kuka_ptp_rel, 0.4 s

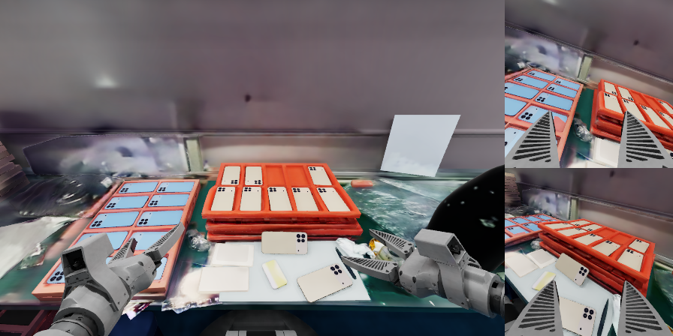R joints -127 -20 38 -145 17 -24 43, 225 -262 204, 75 46 -48, 57 -81 12, 114. L joints 140 -18 -10 -167 -16 31 -12, 218 264 260, 93 1 -36, 12 -95 30, 119. Base. Camera -117 26 676, 84 0 -54, 0 -100 0

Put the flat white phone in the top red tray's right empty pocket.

R: PTP_REL {A1 8.88, A2 -16.67, A3 -1.79, A4 17.23, A5 0.02, A6 8.10, A7 14.33}
R: GRIP(105.0)
L: GRIP(119.0)
